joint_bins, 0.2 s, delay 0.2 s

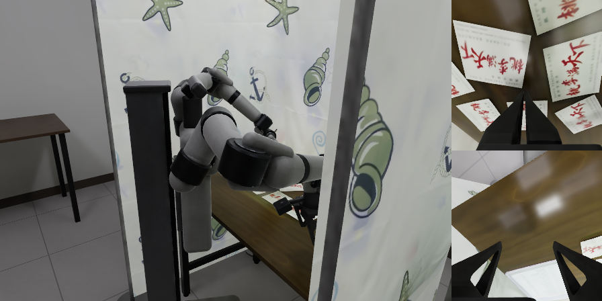R joints -60 83 -60 -127 -30 -52 -67, 342 -214 80, -2 -1 -100, 2 100 -1, 89. L joints -98 62 -113 -101 27 18 -45, 396 279 28, 3 -8 -100, -100 -5 -3, 3. Torso joints 467. Base. Camera -22 -947 616, 15 93 -34, 99 -16 0

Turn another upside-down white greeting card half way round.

128 128 128 128 128 128 128 252 128 128 128 128 128 128 128 5 128 128 128 128
